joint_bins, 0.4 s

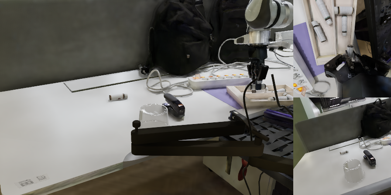R joints -42 14 28 -158 -7 156 -71, 314 -50 79, -22 9 -97, -87 43 24, 23. Camera -370 870 471, 79 -47 -38, -51 -86 0

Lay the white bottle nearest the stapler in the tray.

125 130 124 128 125 127 123 0
